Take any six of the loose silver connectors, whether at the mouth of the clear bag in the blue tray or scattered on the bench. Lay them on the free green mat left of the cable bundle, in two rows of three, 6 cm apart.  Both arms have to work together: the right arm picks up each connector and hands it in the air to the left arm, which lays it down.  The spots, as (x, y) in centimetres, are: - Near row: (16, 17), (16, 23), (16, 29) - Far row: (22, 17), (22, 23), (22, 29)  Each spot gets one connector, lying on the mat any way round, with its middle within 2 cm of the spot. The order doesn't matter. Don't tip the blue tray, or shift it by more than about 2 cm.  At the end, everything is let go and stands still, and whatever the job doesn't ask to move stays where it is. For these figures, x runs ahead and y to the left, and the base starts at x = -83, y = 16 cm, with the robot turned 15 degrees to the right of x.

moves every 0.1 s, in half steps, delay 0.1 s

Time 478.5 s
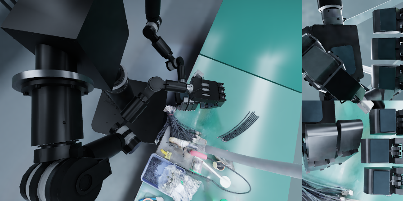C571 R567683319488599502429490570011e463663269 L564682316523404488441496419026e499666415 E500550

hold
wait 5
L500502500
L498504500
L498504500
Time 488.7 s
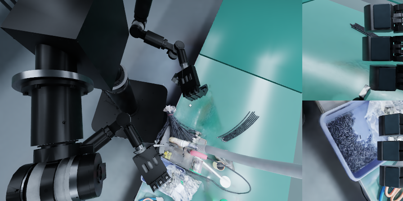C571 R507699230491599510517492598052e420668238 L567705330564576510558461428010e480667416 E500550

R557544431493548504529 L508544500494482560500
R556544429493548504523 L508544498496482560500e544498487
R545534443495538503518 L508544498497484554500e545500492
R534522460496528503511 L510544500498484547500
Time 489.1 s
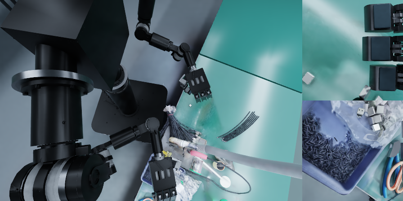C571 R518709215491599507551498586095e442671247 L568715330520597513579492439010e487666411 E500550

R518510480496516503500 L505546497497490527500
R505500497 L503546493499498506500
L497542495
L499536496
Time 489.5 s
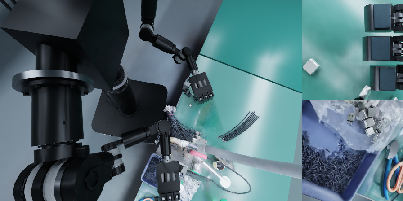C571 R522712212491599507559500581101e452671249 L569726330503599513582505443010e493665409 E500550

L502522498
L500512498
L500506500
Le505504513
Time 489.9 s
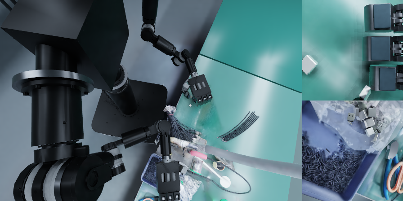C571 R522712212491599507559500581101e452671249 L569730329503599513582505443010e495665409 E500550

L500496500500500500514e501506514
L500494500500500500514
L498486500
L498476502
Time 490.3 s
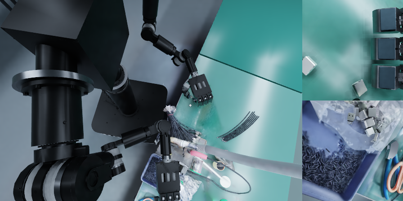C571 R522712212491599507559500581101e452671249 L569729329502599512583505444024e495666411 E500550

L498456511
L497438517
L497446515
L497462513
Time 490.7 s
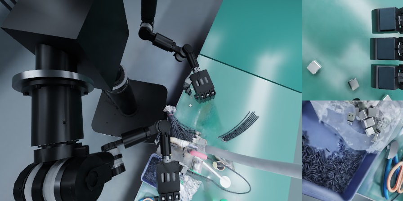C571 R522712212491599507559500581101e452671249 L569718331502599512583505444023e492667413 E500550

L499482506
hold
hold
hold
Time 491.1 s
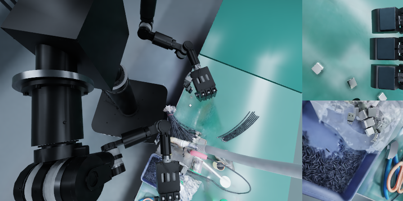C571 R522712212491599507559500581101e451671248 L569714332502599512583505444023e491667414 E500550

hold
R499506494494490501488
R496512489488480502488
R492520479479468506476
R490526473469458508473
R488526474468454511477
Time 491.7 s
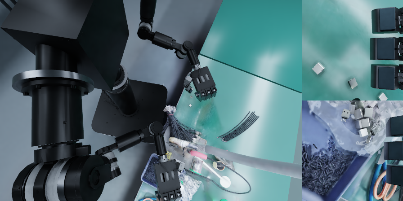C571 R522715209488599492543512590060e445672242 L569714332502599512583505444023e491667414 E500550

R490526471468454511473
R492528479477468507494
R493530485487482505491
R499524494495492503500
